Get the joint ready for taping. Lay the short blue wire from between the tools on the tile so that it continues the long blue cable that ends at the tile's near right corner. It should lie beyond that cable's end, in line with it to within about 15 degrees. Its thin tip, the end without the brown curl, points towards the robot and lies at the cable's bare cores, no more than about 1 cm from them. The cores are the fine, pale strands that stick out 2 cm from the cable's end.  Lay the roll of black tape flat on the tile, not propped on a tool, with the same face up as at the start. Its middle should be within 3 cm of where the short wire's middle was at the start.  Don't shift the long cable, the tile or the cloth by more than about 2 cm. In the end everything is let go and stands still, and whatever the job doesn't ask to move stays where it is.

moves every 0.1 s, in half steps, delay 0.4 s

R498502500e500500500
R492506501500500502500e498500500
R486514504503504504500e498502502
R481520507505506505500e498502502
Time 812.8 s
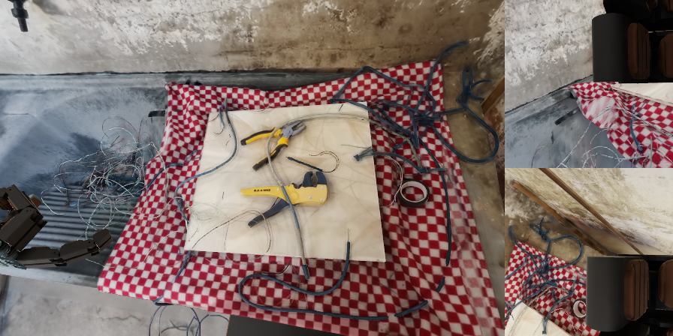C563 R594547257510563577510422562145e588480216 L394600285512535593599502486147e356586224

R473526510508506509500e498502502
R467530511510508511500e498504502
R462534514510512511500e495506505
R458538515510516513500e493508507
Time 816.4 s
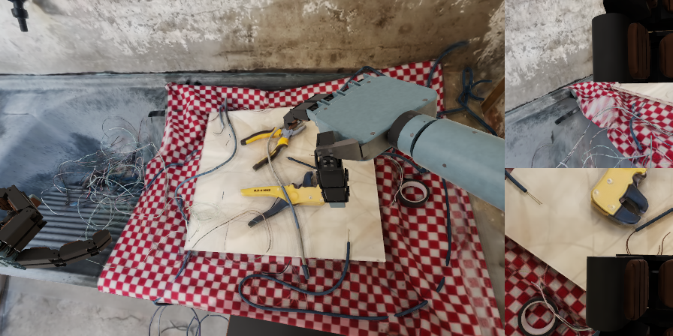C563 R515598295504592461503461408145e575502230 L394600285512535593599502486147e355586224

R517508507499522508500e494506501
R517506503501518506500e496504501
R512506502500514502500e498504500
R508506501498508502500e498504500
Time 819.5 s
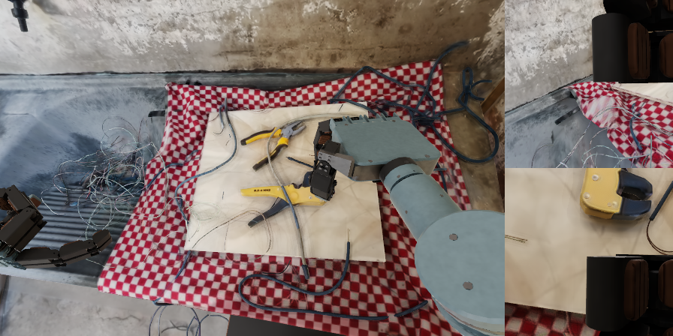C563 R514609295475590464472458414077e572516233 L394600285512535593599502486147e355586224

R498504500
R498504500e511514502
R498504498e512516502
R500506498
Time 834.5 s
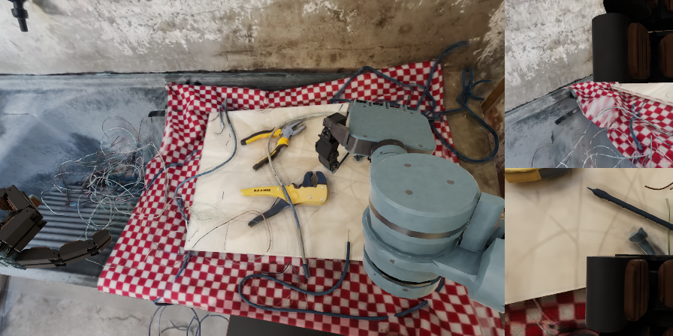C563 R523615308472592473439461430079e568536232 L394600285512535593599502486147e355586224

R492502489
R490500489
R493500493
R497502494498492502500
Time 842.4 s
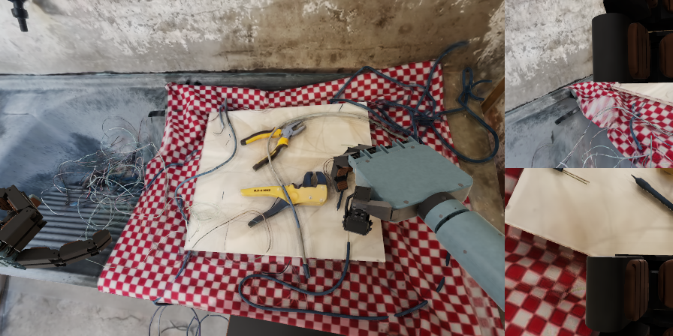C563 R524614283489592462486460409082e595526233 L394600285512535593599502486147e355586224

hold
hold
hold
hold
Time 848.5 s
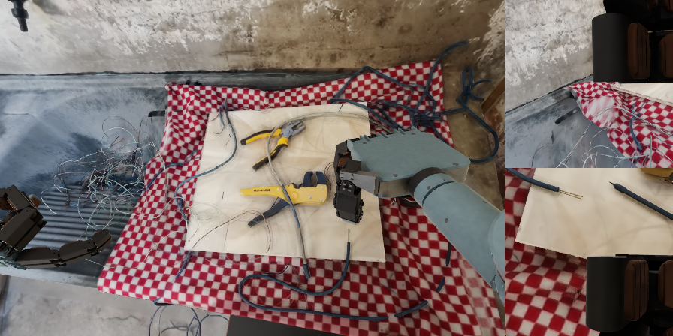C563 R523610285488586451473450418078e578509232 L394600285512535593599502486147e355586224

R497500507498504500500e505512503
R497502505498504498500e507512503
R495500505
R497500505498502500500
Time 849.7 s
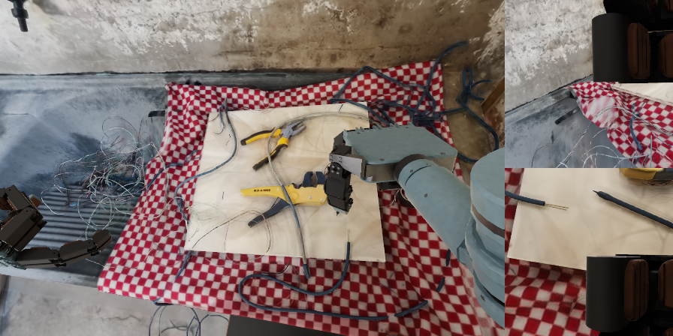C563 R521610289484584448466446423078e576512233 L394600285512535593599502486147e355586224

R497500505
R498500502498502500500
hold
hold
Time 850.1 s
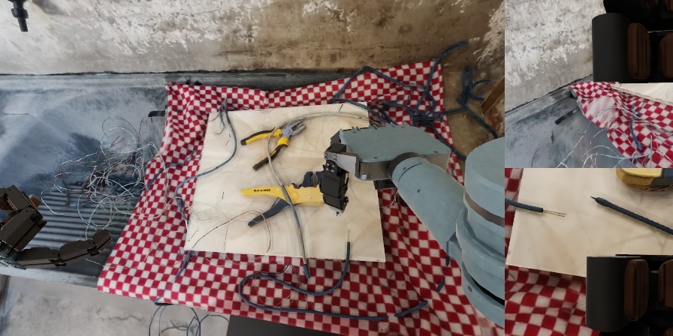C563 R520611289483583447465445424078e576514233 L394600285512535593599502486147e355586224

hold
hold
R500506502
R501512504
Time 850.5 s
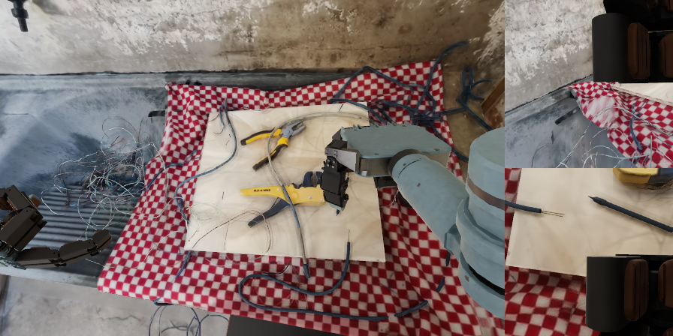C563 R520611290482583447464444425078e576515233 L394600285512535593599502486147e355586224

R500512502
R500510500
R505504495500498500500
R509500491500494500500
R508500489500492500500
R509500491500494500500
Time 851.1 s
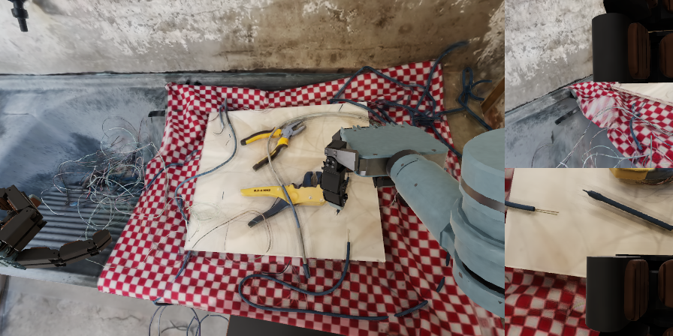C563 R520612291482583447464444425077e576516233 L394600285512535593599502486147e355586224

R507500493500496498500
R505502493500496498500
R505502493500494500500e516504501
R505502493e516502501
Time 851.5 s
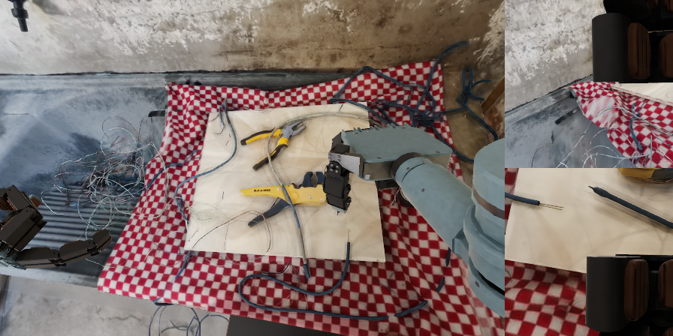C563 R521612289484583447468445423079e578515233 L394600285512535593599502486147e355586224

R505502493498496500500
R505500493
R505500493500496500500
R505502493
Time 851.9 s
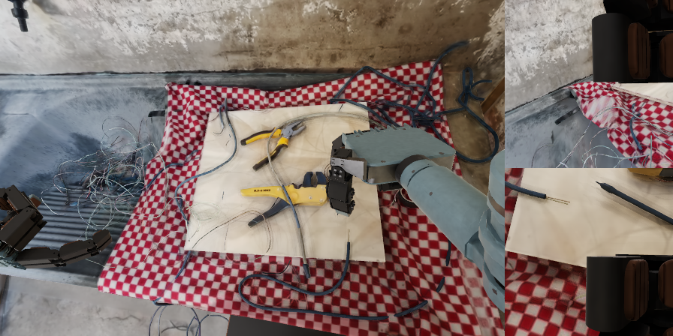C563 R522612288486583447470445422080e580515233 L394600285512535593599502486147e355586224

R505502495
R503502495500496498500
R503502493
R503502493500498500500
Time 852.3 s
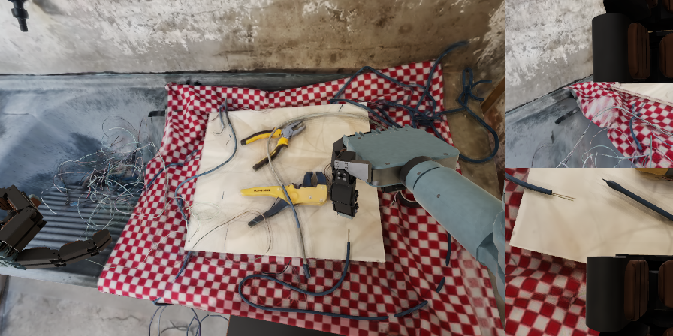C563 R523612287487583446473445421082e582514233 L394600285512535593599502486147e355586224

R503502493498496500500
R503502493
R503502495500498500500
R503502493500496498500
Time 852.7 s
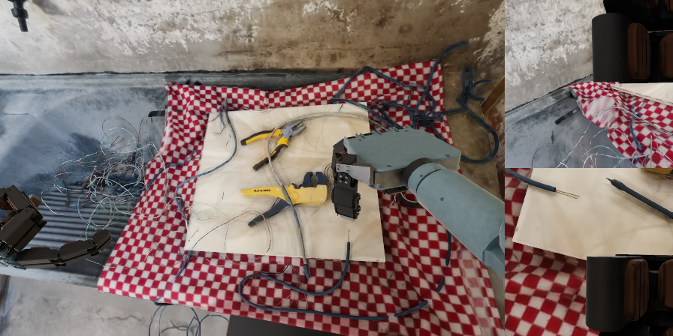C563 R523612286488583446474445420082e583513233 L394600285512535593599502486147e355586224

R503502493
R503502493500498500500
R501502496
R502504498
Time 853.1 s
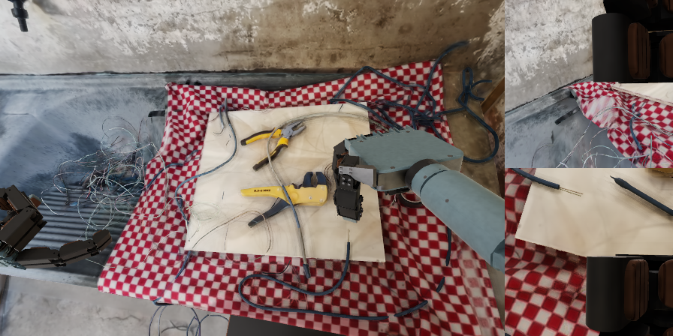C563 R523612286490583446476445420083e584513233 L394600285512535593599502486147e355586224

hold
R501502496
R501502496
hold
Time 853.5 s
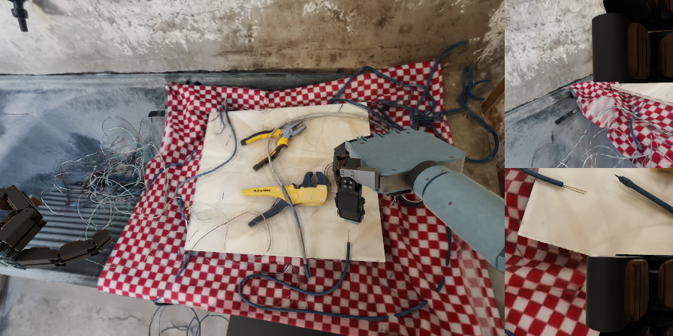C563 R524612285490584446477445420083e584513233 L394600285512535593599502486147e355586224

hold
R502502498501496494500
R503502495502494488500
R503502495501496492500
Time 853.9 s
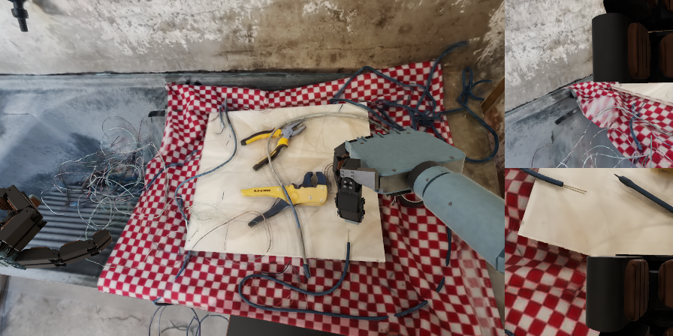C563 R524612285490584446477445419083e584513233 L394600285512535593599502486147e355586224

R504502497
R506502497500496498500
R507502495
R508502497500498498500
R506502497500496498500
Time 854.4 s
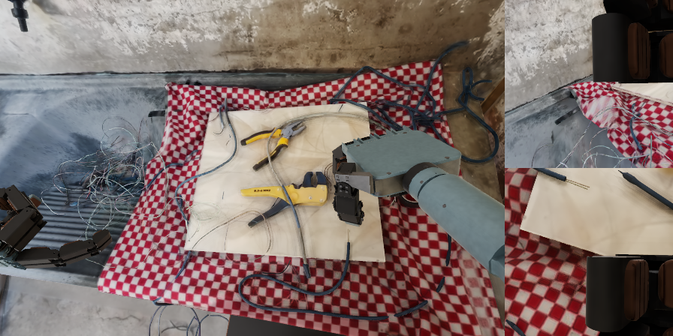C563 R524612284496584447477447418083e582512233 L394600285512535593599502486147e355586224

R505502495
R506502497500498498500
R504502497
R504502497
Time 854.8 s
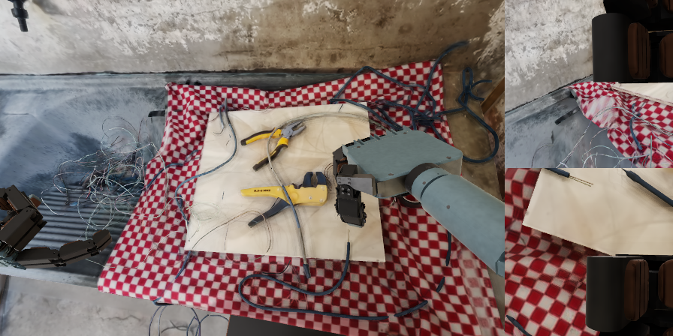C563 R525612284498585447479448418084e583511233 L394600285512535593599502486147e355586224

R504502499
hold
hold
hold
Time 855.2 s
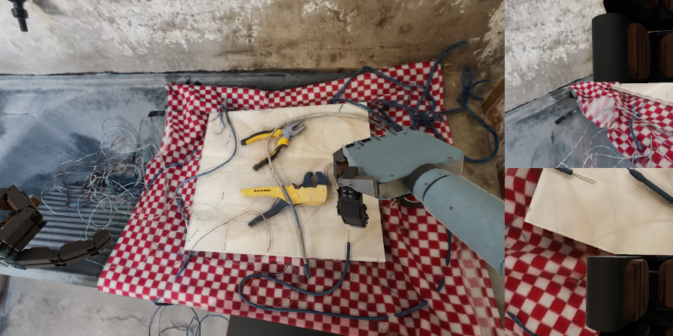C563 R525612283500585447480448417084e583511232 L394600285512535593599502486147e355586224

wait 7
R502500498
R502498498
R502498500
R502498500
R502496500
R498494502
R495492505507504503500
R493492505515506504500
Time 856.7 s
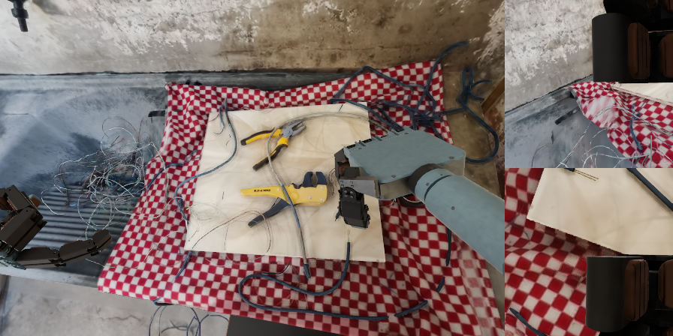C563 R526612283501584446479448417078e583510232 L394600285512535593599502486147e355586224

R492502501518506501500
R494510501516508501500
R494512499514508502500
R494510499512506502500
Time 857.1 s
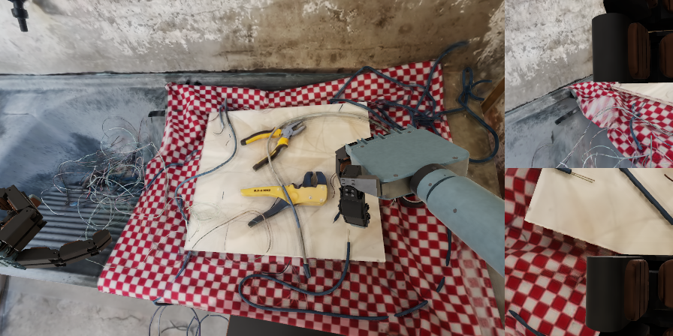C563 R525610284498586450478451416078e583511232 L394600285512535593599502486147e355586224

R494510499512504502500
R496508501512506500500
R495508497510504500500
R494508499508504501500
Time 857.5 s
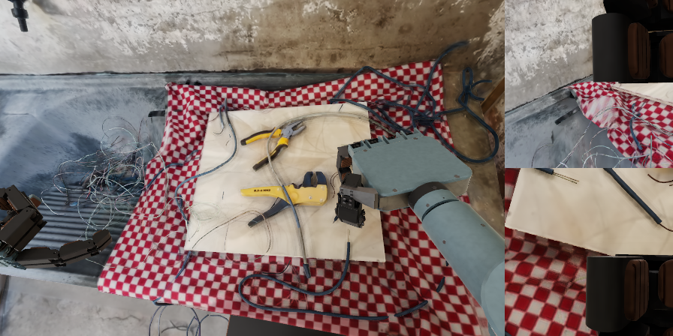C563 R524612285494592461473461412078e581516233 L394600285512535593599502486147e355586224

R496508499506504501500
R496506499506504501500
R498504500506502499500
R498504500506502501500
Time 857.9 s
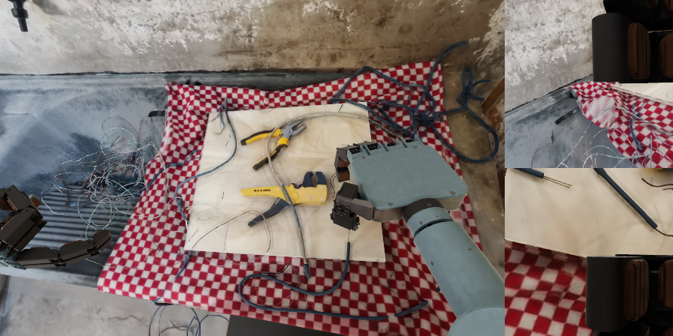C563 R523613285491595470470469410078e579521234 L394600285512535593599502486147e355586224

R500506500506504501500e502524500
R498506498506504501500e502526500
R498506498504504501500
R498506498506502501500
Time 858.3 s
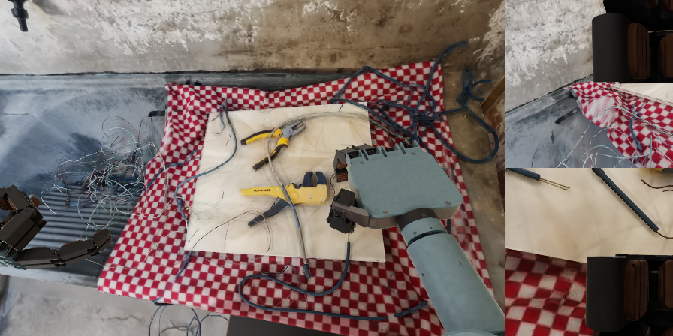C563 R522614285490596475468473409078e576524234 L394600285512535593599502486147e355586224

R496504501506502501500
R498506500506504499500
R498504500506504501500
R496506499506502501500e504528497
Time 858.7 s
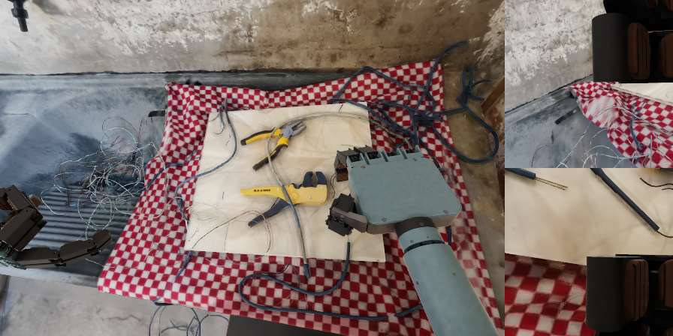C563 R522615285488597480466478409078e576529234 L394600285512535593599502486147e355586224

R498504500e508528499
R502504498
hold
hold
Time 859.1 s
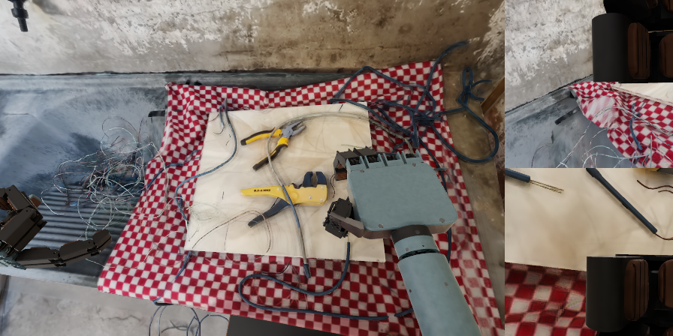C563 R521616285487598486464482408078e574532234 L394600285512535593599502486147e355586224

hold
R496494490499500504500
R493488483497500507500
R493486479497500505500
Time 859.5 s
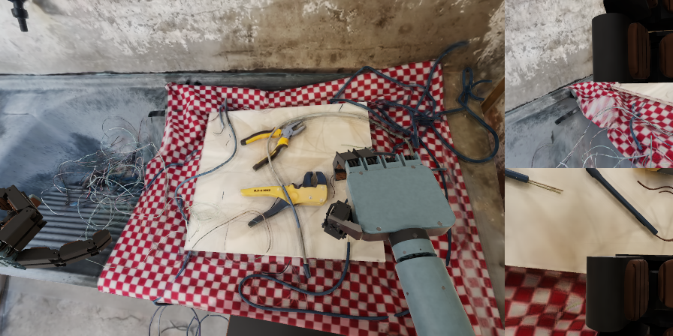C563 R521616285487598487463483408078e575535234 L394600285512535593599502486147e355586224

R493484479497498507500
R493484479497498507500
R495490485497500505500
R492496485e506506499
R487498480500498500500e500512498
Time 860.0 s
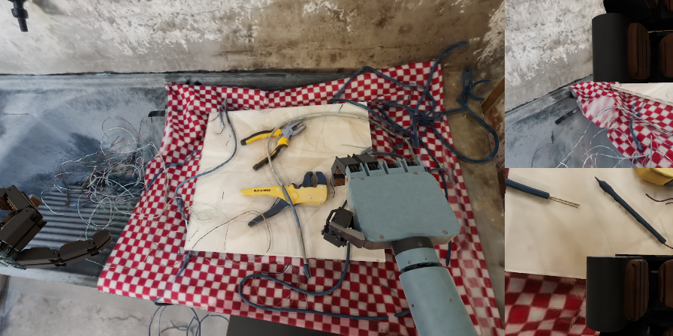C563 R520614281483597485465480409078e576534234 L394600285512535593599502486147e355586224

R484498476
R486498478
R484498476500498500500
R484500476
